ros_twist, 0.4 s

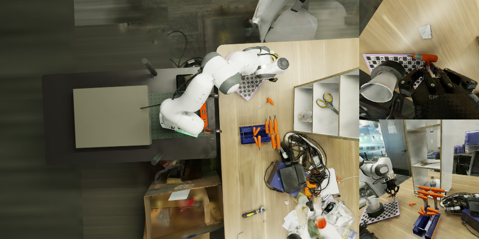R 533 259 87, -4 -5 -100, 77 -63 0, 15. Camera 44 -2 1996, -4 -1 -100, 100 -1 -4

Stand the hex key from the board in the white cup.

twist: {linear: {x: 0.001, y: 0.007, z: 0.030}, angular: {x: 0.20, y: -0.12, z: 0.06}}
gripper: {position: 0.000}
